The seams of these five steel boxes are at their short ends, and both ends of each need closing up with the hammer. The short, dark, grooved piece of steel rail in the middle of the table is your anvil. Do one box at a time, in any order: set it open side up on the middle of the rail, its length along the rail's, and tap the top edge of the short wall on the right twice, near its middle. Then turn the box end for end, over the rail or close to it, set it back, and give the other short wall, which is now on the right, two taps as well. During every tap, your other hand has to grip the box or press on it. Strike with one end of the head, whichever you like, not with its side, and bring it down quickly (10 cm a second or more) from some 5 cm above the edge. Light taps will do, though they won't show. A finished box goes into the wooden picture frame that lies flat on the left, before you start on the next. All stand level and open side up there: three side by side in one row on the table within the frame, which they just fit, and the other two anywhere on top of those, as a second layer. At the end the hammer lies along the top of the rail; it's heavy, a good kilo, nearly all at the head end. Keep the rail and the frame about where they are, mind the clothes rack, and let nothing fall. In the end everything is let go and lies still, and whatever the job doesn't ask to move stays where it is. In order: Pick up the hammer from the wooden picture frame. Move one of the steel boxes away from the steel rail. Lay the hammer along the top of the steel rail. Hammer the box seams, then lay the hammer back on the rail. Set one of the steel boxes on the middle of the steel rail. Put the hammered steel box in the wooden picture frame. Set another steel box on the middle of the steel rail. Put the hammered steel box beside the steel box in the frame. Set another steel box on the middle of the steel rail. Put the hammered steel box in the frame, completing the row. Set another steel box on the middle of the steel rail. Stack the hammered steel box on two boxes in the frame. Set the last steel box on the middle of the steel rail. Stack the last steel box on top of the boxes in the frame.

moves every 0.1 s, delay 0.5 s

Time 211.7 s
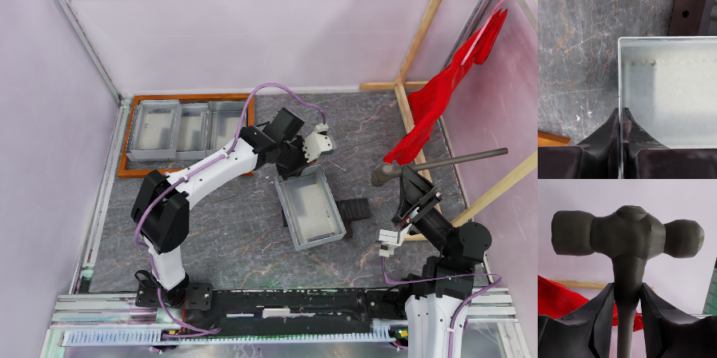C562 R571667345436490576485404476025 L522711368559579517522504403003

R501493500504501499490 L511505490496508497498
R501493499504501499490 L511504490497508497498
R501493499504501499490 L511504490497508497498
R501493499504501499490 L511504490497508497498
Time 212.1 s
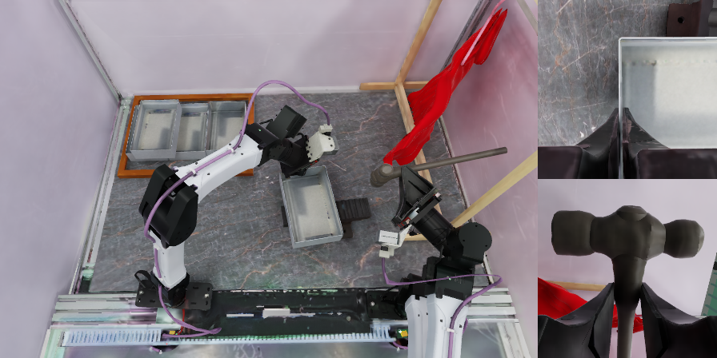C562 R571667345436491576485404476025 L524713369562577512517502402003

R501493499504501499490 L511504490497508497498
R501493499504501499490 L510504490497507498498
R501493499504501499490 L508503492497506498498
R501493499504501499490 L504502494498504499498
R501493499504501499490 L502501494498503499498
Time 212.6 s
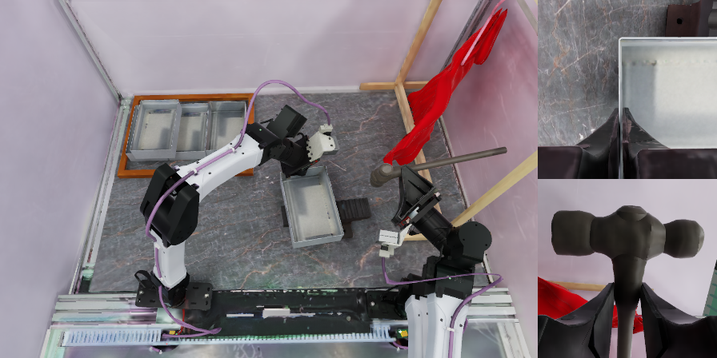C562 R571668345436491576486404476025 L524713369562577512517501401003

R500493499504501499490 L501501495
R500493499504501499490 L501502495
R500493498504500499490 L500501496
R499493498504500498490 L499501496
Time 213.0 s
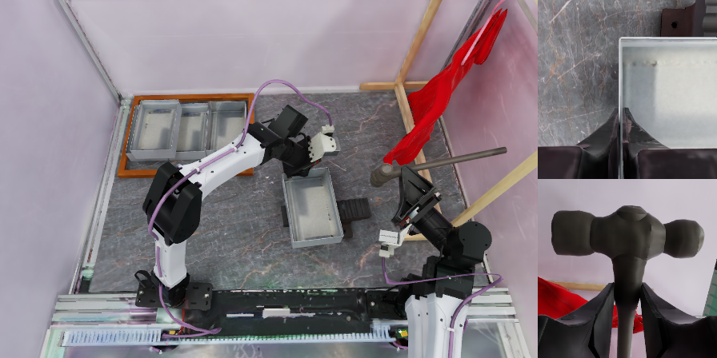C562 R571668345436491576486404476025 L526713369565576508513500401003

R498493497504499498490 L499501496
R498493497504499498490 L499502496
R498493497504499499490 L499501496
R498493497504499499490 L499502496
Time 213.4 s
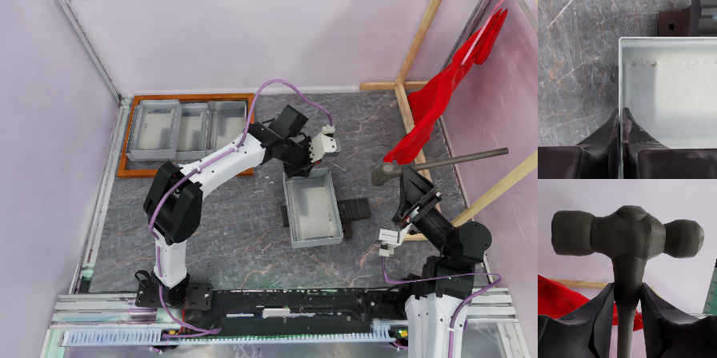C562 R572667345437491577485404477025 L527713369565575507512500401003

R498494498504499499490 L499501497
R498494498504499499490 L499501497
R498494498503499499490 L499501497
R498494498504499499490 L499501497
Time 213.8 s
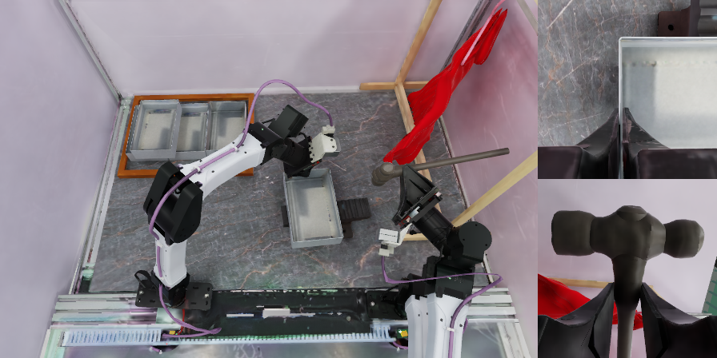C562 R572667345437491577485404476025 L527713368566575507511499401003

R498494498504499499490 L498502497
R498494498503499499490 L499501498
R498494498504499499490 L499501497
R498494498504499499490 L499501498499499501540
R499494498504499499490 L499501498499499501540
R499494499503499499490 L499501500500499501540
R499494499503499499490 L498500505501498500520
R499493498504500499490 L498499508502498500516
R500493498504500499490 L498499508502498500508
R500493499504501499490 L499499506
R500494499504501499490 L500499506
R500493499504501499490 L500499505
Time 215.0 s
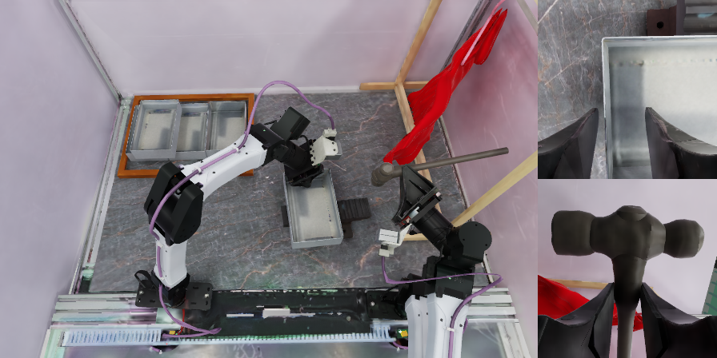C562 R572668345436491577485404476025 L527714365565576503509496400055

R501493499504501499490 L496487507501494502500
R502494500503501499490 L493474509499490503500
R501494500504501499490 L492457509500474501500
R501493499504501499490 L492445508501460498500
R500493499504501499490 L482458491498450500500
R501493499504501499490 L476464478497446500500
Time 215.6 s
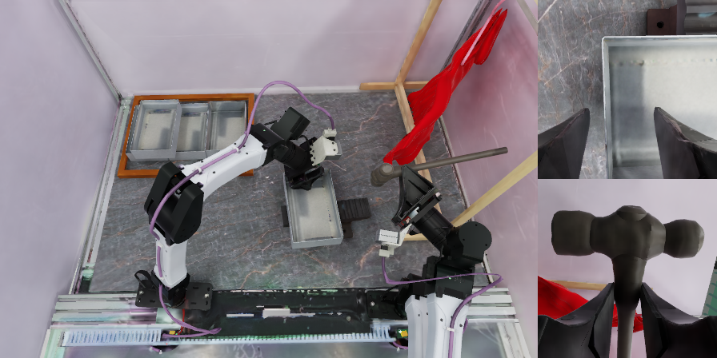C562 R571668345436491577485404476025 L527714366564577504510496401059

R501494500504501499490 L472474467497445500500
R501494499504501499490 L468484468497444500500
R501494499504501499490 L467491472499442499500
R500493499504500499490 L466494475501441498500
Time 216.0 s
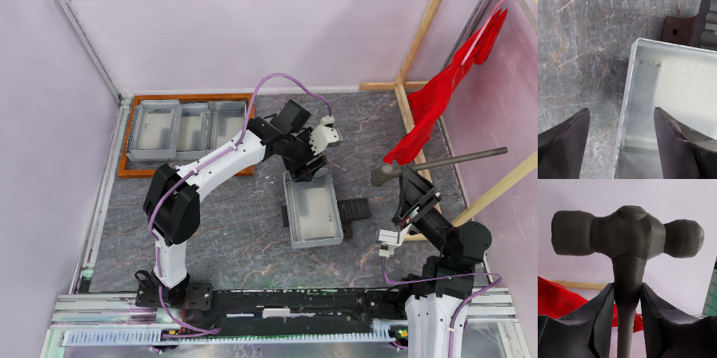C562 R571668345436491577485404476025 L525706369558579521538496408059

R500494499503500499490 L467493476504441496500
R499494499503500499490 L467491477506441494500
R499493498504499499490 L470494477508447492500
R499493498504500499490 L472497477509452492500
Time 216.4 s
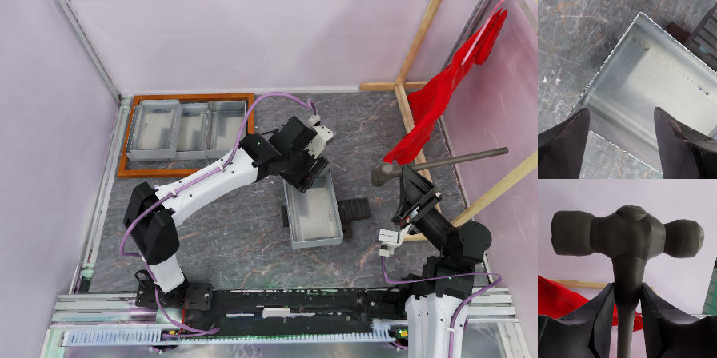C562 R572667345437491577485404476025 L519701356539581544580494440059

R499494498504500499490 L479510481507465497500
R498493498504499499490 L486520485505475502500
R500494499503500499490 L488527495503485507500
R500494499503500499490 L488533500502490512500
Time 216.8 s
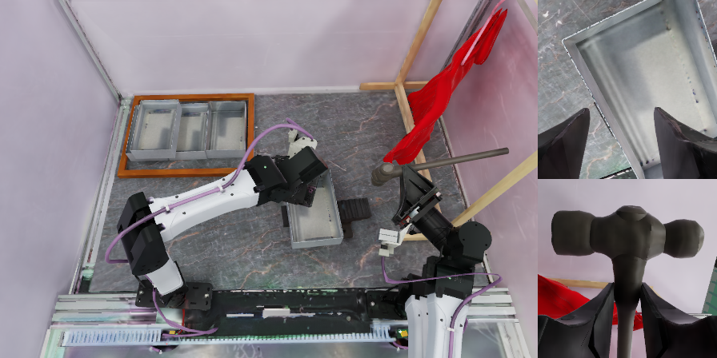C562 R572667345437491577485404476025 L516702347519580557597491479059

R499493498504499499490 L487527503502494512500
R499493498504499499490 L488516503503497510500
R499494498504499499490 L489505502503498508500
R498492497504499498490 L489499503504499506500
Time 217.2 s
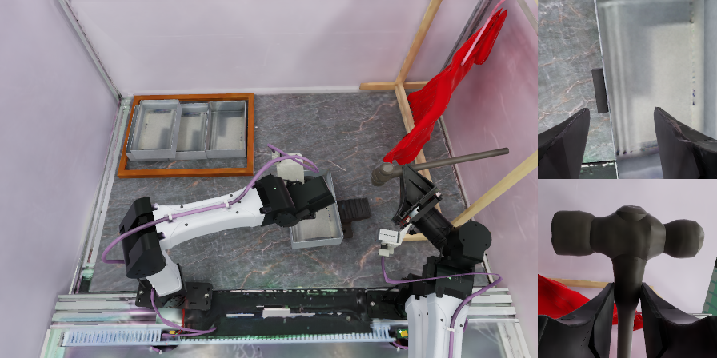C562 R572667345437491577485404476025 L514708340505578562599489506059

R498491497505499498490 L490498503504499506500
R498491497505499498490 L490497503504500505500
R498491497505499498490 L490497503504500505500
R498490497505499498490 L490497503504500505500
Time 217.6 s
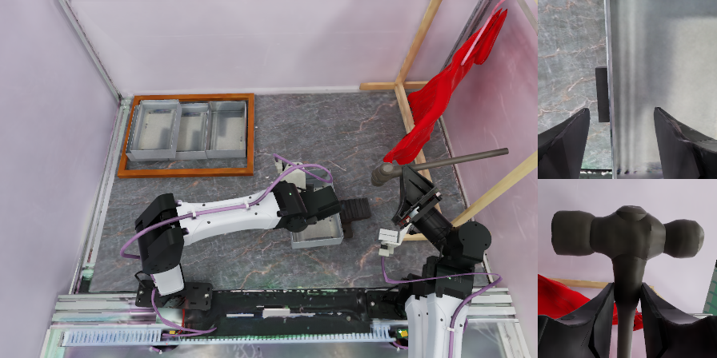C562 R572668346437491577486404477025 L513715340498580560599495510059

R499491498505500498490 L491497502504500505500
R499490498505500498490 L493498501503500504500
R500490498505500498490 L495499500502500503500
R500490498505500498490 L497499500
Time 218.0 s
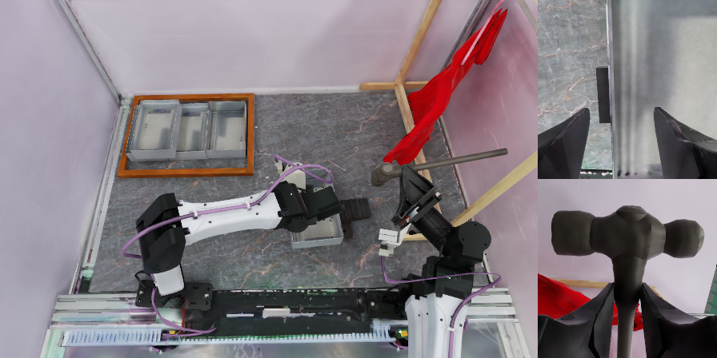C562 R572668346437491577486404477025 L513715341497580561599496510059

R499490498505500498490
R499490498505500499490
R499490498505500499490
R499490498505500499490
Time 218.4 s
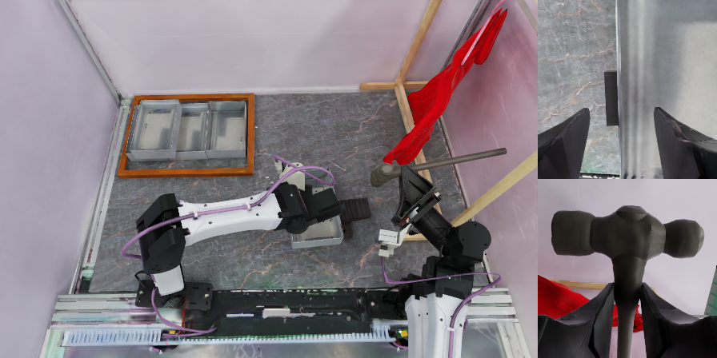C562 R572668345436491577486404477025 L511714341494577563600500510059

R499490498505500499490 L502500500499500499460
R499490498505500499490 L504500500499500499460
R500490498505501499490 L504500500499500499460
R500490498505501499490 L504500500499500499479
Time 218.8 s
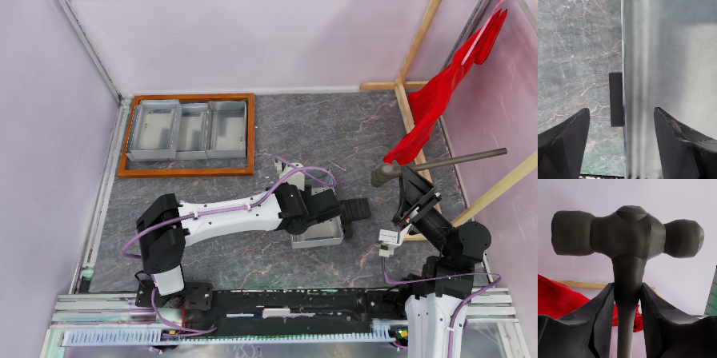C562 R572668345437491577486404477025 L511714341493577564599500510059

R500490498505501499490 L504500500499500499484
R500490498505501499490 L503500500
R501491499505501499490 L509486498498506499500
R501491499505501499490 L516472496497512499500
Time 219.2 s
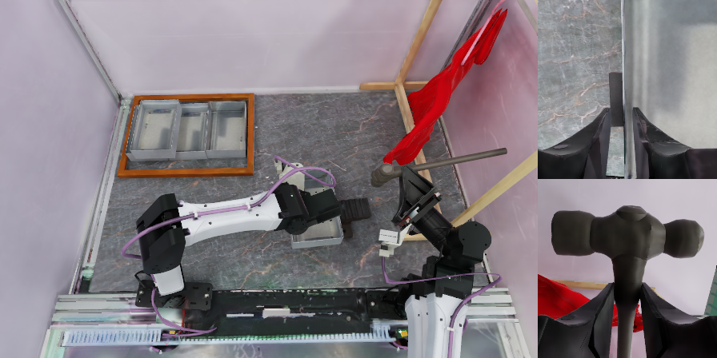C562 R572668345437491577486404477025 L511714341493577564599500510016

R501491499505501499490 L525462503498530498498
R501491498505501498490 L533456511500547495498
R500491498505500498490 L533461519503556492498
R500491498504500498490 L531461526505559488498
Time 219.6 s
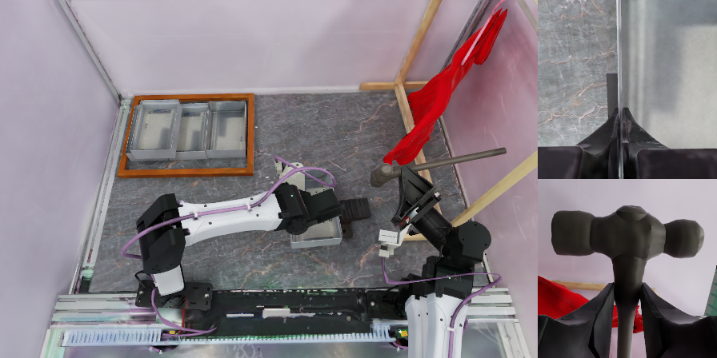C562 R572668345436491577486404477025 L511714341494577564599500510003

R499491498504499498490 L530466529507559487498
R498491497505499498490 L535470528508560487498
R498490497505499498490 L543472526508560486498
R498490497505500498490 L547472523509561485498
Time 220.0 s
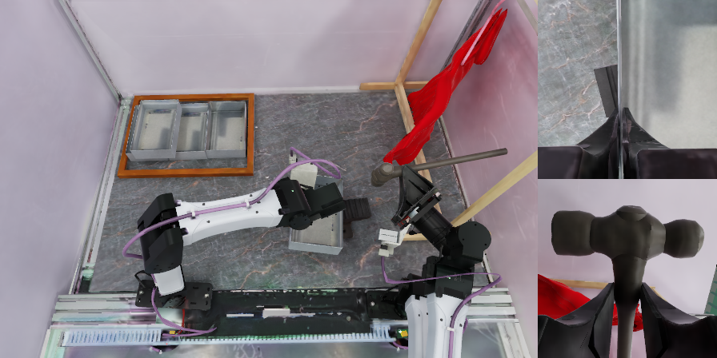C562 R572668346437491577486404477025 L516710341509582557597505478003

R498490497505500498490 L550476523509558484498
R498491497505500498490 L553479524510555483498
R499491498504500498490 L550480520509548482498
R500492498504500499490 L544480515509542482498
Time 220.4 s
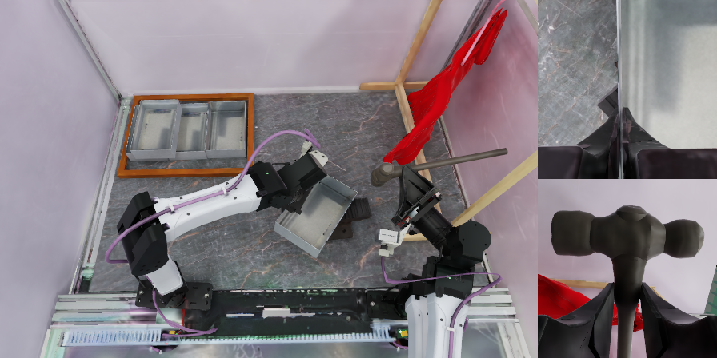C562 R572668346437491577486404477025 L517708348535583543575502434003

R500492498504500499490 L538478511508533483498
R499491497504500499490 L533478508507526484498
R499492498504499499490 L528477508505518485498
R499492498504500499490 L524477509504511486498
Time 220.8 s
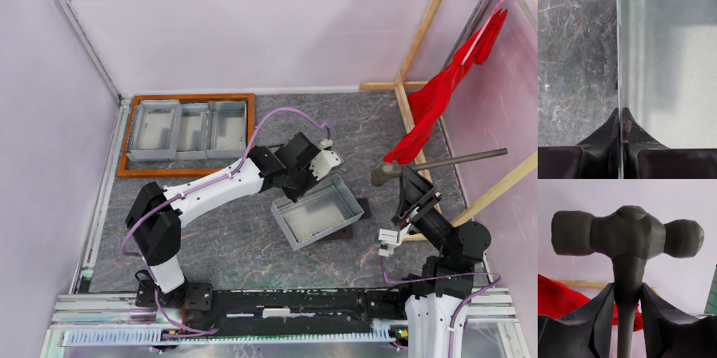C562 R572668346437491577485404477025 L524711354551583521539500408003

R499492498504499499490 L521476508503508486498
R499491497504499499490 L519476507503506487498
R499492498504500499490 L518476507503505487498
R499491498504500499490 L518475506503505487498
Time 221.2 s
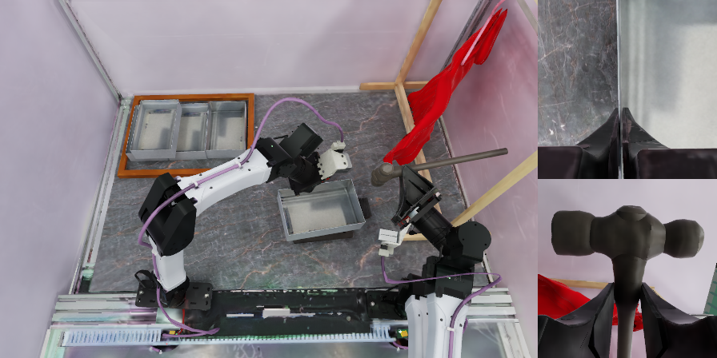C562 R572668346437491577485404477025 L529713357558581510516501401003

R499491498504500499490 L518475506503505487498
R499492499504500499490 L518476506503505487498
R499492498504500499490 L518476506503504487498
R499493498504500499490 L516479506503504489498
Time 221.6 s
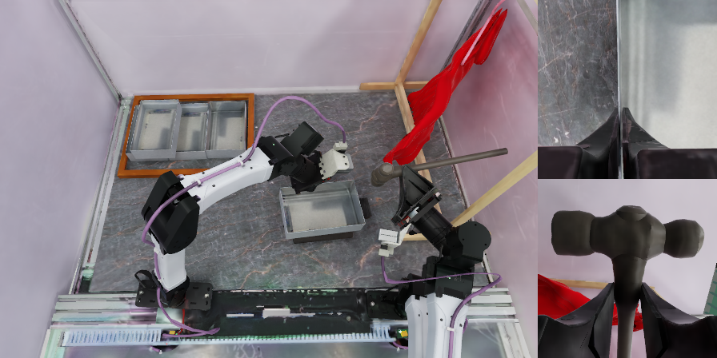C562 R572668345437491577485404477025 L530713357559581510514501401003

R500493498504500499490 L512483503502503491498
R500494499503500499490 L508488500501502495498
R500494499503500499490 L503494499
R499494499504500499490 L500497499
R499493498504500499490 L499498499
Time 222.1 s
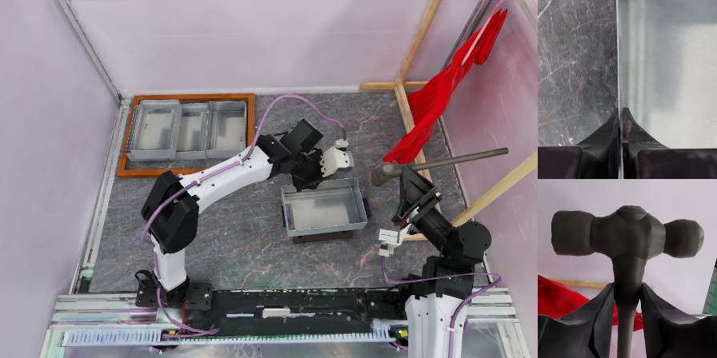C562 R572668345437491577485404476025 L532710358564576509512502401003

R499493498504500499490 L498499499
R500494499504500499490 L498499499
R500494499503500499490 L498499499
R500494499503500499490
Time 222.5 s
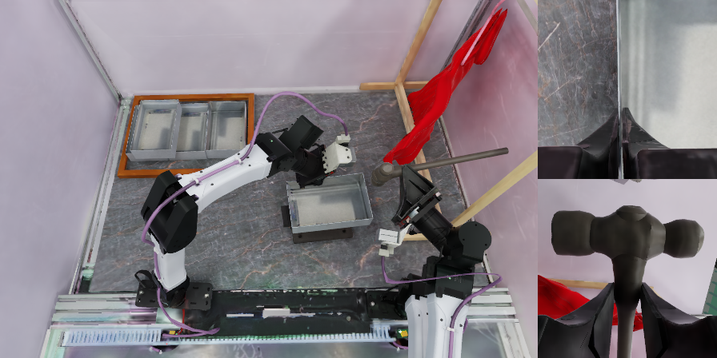C562 R572668345437491577485404476025 L535707359568573508510502400003

R499493499504500499490
R499493498504500499490
R500493499504500499490
R500493499504500499490
R500494499503500499490
R499493498504500499490
R499493498504500499490
R500493498504500499490
R499499500504499499490 L499509500498499503498
R498504501505498499490 L499519501495499506498
R495510502506497498490 L499525501494499507498
R493518503507496498490 L500531502494499507498
R493522503505496498490 L500536502494499506498
R495521503504497499490 L499538501495499506498
R498512502504499499490 L499533500496499505498
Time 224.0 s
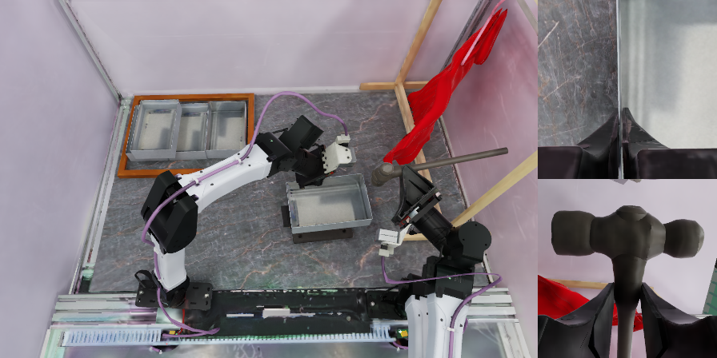C562 R572667345437490577485404476025 L534708358567574508510502401003

R499505501505500498490 L499531500496499504498
R500524505495500501490 L499530501496499504498
R502547509485500503490 L500528501496499504498
R503569510476501505490 L500527501496500504498
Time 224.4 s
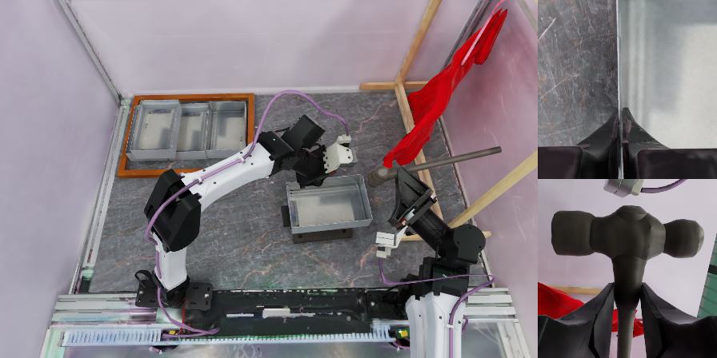C562 R570672346434489574486405473025 L534710359565575507510500400003

R504587510468501507490 L500527501496499504498
R502596506463501508490 L500527501496499504498
R501597501462501508490 L500524500497500503498
R500534500488500502490 L499517500498500502498
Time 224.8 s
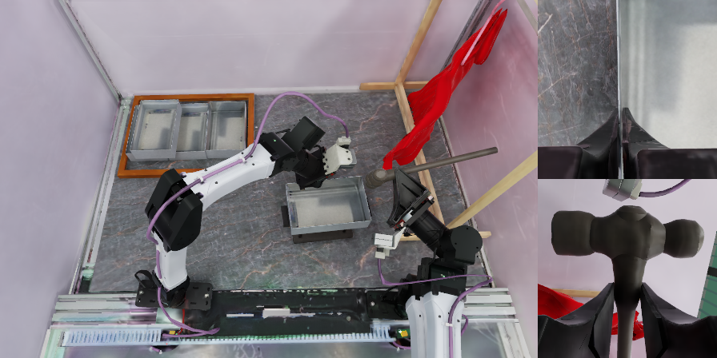C562 R569675346433489574486404474025 L534711359565576507510500401003

R498472499515498496490 L498512499
R495441494528497492490 L498512499
R494412488540497489490 L498511499
R493418487537497490490 L497511499
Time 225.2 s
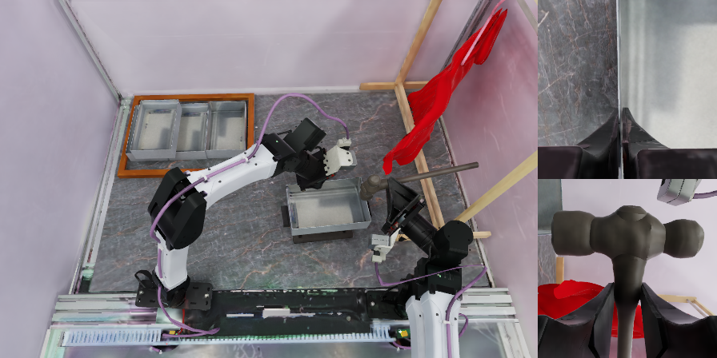C562 R571694349435506576492400501025 L535714359564577505510499401003

R493433487531497491490 L498511499
R495480494511497496490 L498511499
R496523501493497500490 L498511499
R498556505479497504490 L498511499
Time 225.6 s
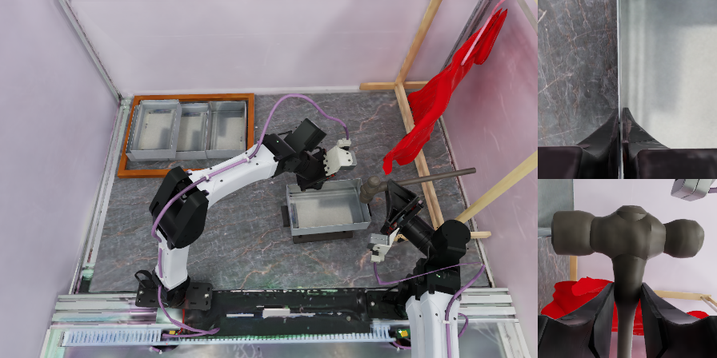C562 R571686349436498577490401489025 L535714359564577505510498401003

R499576506470498506490 L497511499
R498591502465498507490 L497511499
R497599498462498508490 L498511499
R497537497488498502490 L498511499
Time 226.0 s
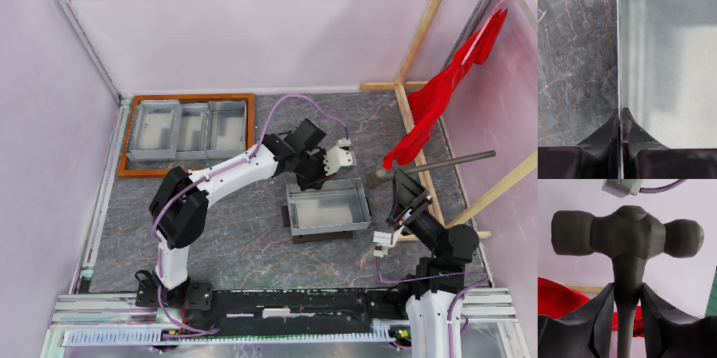C562 R570677348435490575487404476025 L535714359564577505511498401003

R497470498516498495490 L498511499
R499447495521498494490 L494500498499498505498
R501427493525500493490 L491488497498496506498
R500417488526500492490 L476474514499486504498
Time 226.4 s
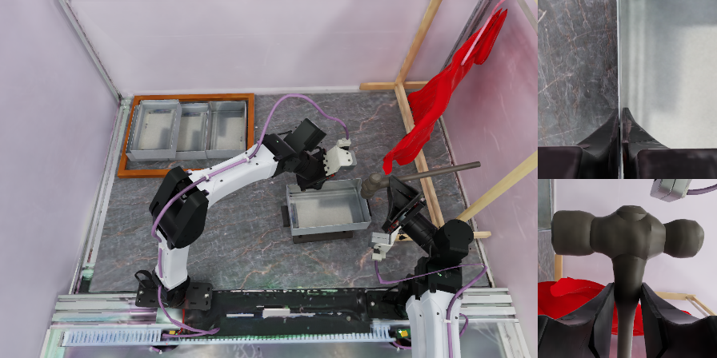C562 R571694349436506576493400501025 L535714359564577505511498401003

R500418485525500492490 L461461532501477501498
R498438486520499493490 L441464546501469500498
R497460489513499495490 L426465554503464499498
R496481493508498496490 L419468554504463498498
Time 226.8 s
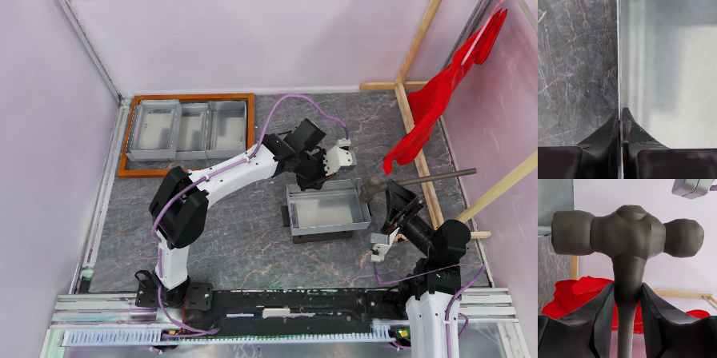C562 R572686349438501578491401493025 L534714359563577506512497401003

R496490495505498497490 L419475547504464499498
R497494497504498498490 L423482545504466498498
R497494497504498498490 L425486546505466498498
R498494497504498498490 L424487547506465498498
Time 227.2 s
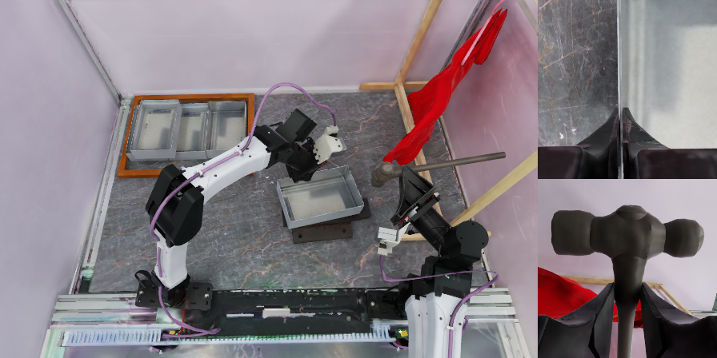C562 R573668346439490579486404477025 L518711373556580522540497408003

R498494497504499498490 L423484549508465498498
R498494498504499498490 L424481549510465498498
R499493498504500498490 L424482549511465498498
R499493498504500498490 L423485548511465498498
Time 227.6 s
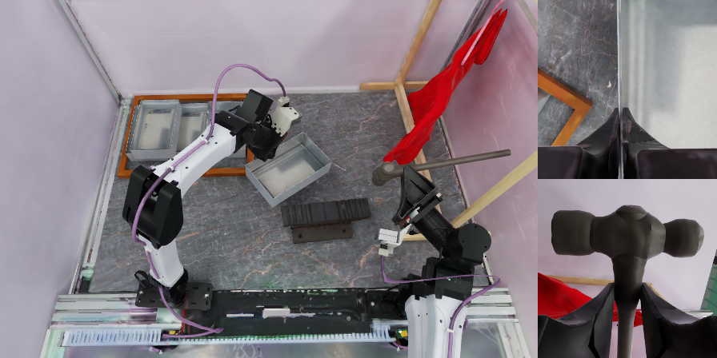C562 R572667345439490578485404476025 L496711386546581537566497425003

R499493498504500498490 L423489548511465498498
R499493498504500498490 L423495549511466498498
R499493499504500498490 L424500551510467499498
R500493499504500498490 L438504546510474499498
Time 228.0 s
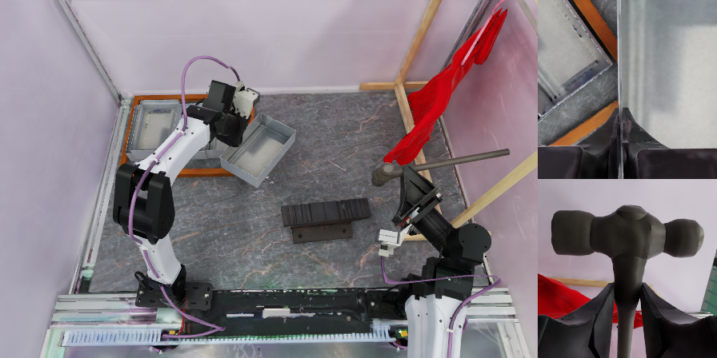C562 R572667345438490578485404476025 L472712400529580553588498453003

R500493499503500499490 L452502542510481500498
R499494499503500499490 L473500530510490500498
R500494499503500499490 L487499522509495500498
R500494499503500499490 L495497514507498501498
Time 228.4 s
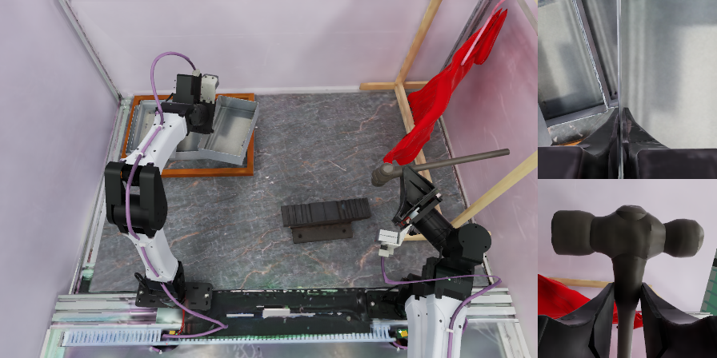C562 R572667345438490577485404475025 L448715412510577563599499485003

R500494499503500499490 L497499507504498501498
R500494499503500499490 L497499503502498501498
R500494499503500499490 L497497503502498501498
R500494499503500499490 L497494505503498501498
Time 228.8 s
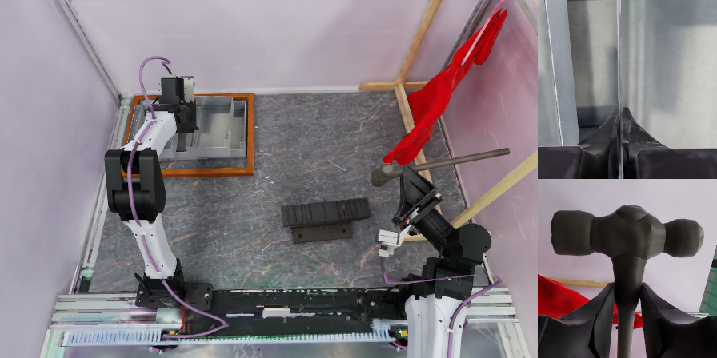C562 R572667345437490577484404475025 L436723418501577564600499500003

R500494499503500499490 L497492505504498501498
R500493499503500499490 L497492505504498501498
R500493498503500499490 L497492505504498501498
R500493498503500499490 L497491506504499501498
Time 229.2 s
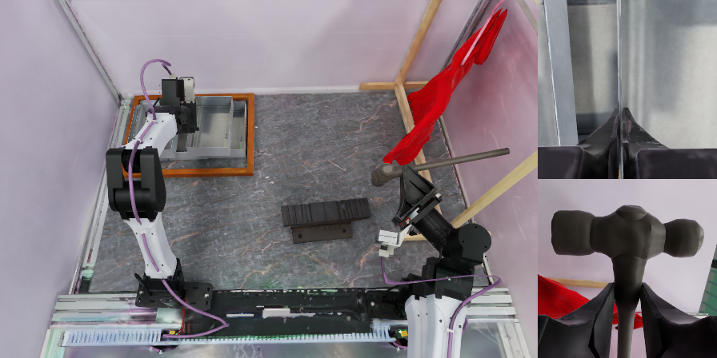C562 R572667345437490577485404475025 L436725418501577564600499500003

R500494498503500499490 L497491505503499501498
R499495499503500500490 L498492504
R499495499503500500490 L498493502
R499496499 L499493502
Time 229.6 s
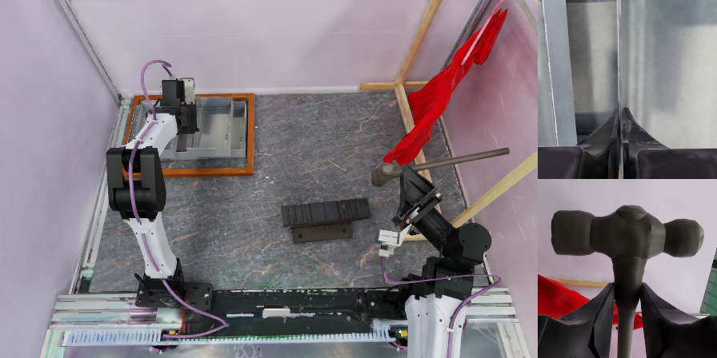C562 R572667345437490577484404475025 L436725418500577564600499501003

R500496499 L499493502
R500496499 L500493502
R500496499 L500494502
R500495499503500500490 L500494502
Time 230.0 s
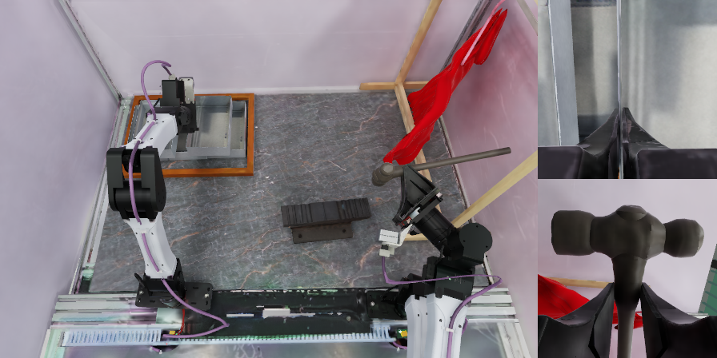C562 R572667345437490577484405475025 L436725419499576565600500502003

R500496499 L500494502
R500496499 L500494502
R500495499503501499490 L500495502
R500496499503501499490 L500496501
R501496500503501499490
R502497500503501499490
R502497501503501499490
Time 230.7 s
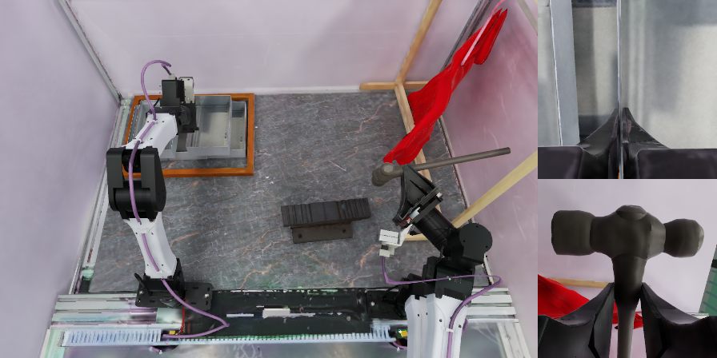C562 R572667345437490577485404475025 L436724420499575566600500502003

R501497500
R501497500
R501497500
R502508503494502502490 L498507498498500500498
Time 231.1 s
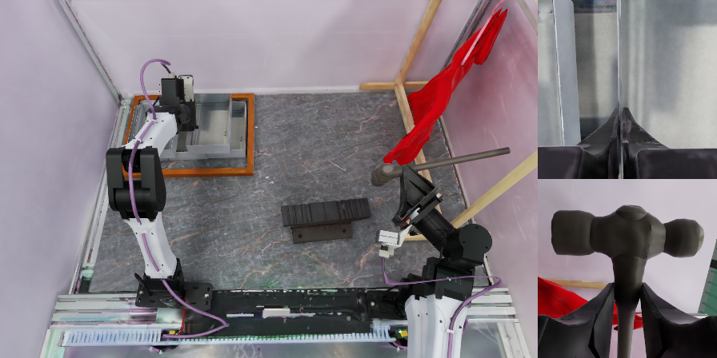C562 R572666344437489577485405474025 L436723420499575566600500502003

R502519506485504505490 L497514498495499500498
R496529506473504508490 L497518498495499500498
R490534504464503510490 L497523498494499500498
R481524499464499508490 L497527498494499500498
R478513495467497506490 L498529498494500500498
R476504492471496504490 L498528498495500500498
R473498490473495504490 L498525498495500500498
R470495489475495504490 L499523498496500500498
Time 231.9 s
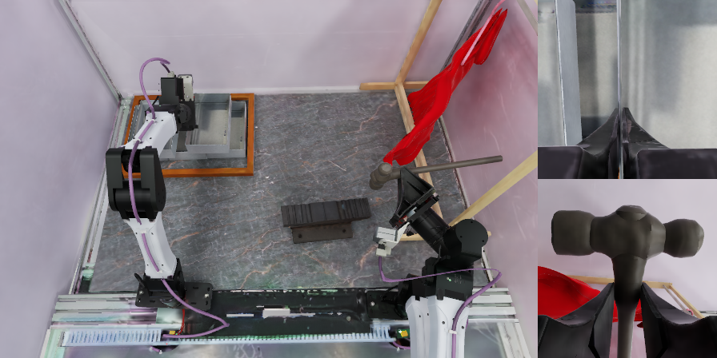C562 R571677347440503580491400497025 L435723420499575566600500502003

R469494489474495505490 L499523498496500500498
R468493489474496505490 L500523498496500500498
R467492490473497506490 L499522498496500500498
R463493489472496506490 L499517498497500500498
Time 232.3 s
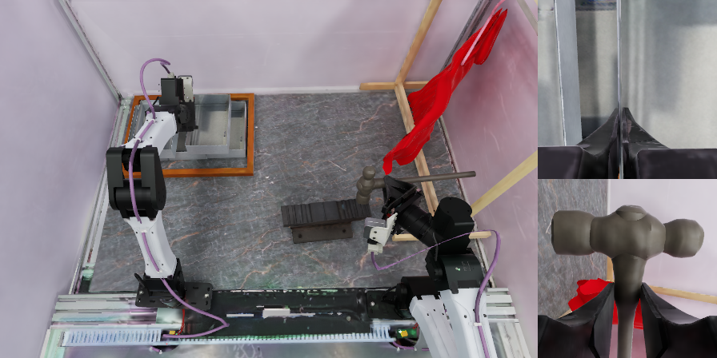C562 R564689346440538570492409542025 L435724420499576565600500502003

R460495486471495507490 L500510497
R458497483468495507490 L500504498
R457499480466495507490 L500503497
R457501478464497505490 L500503497
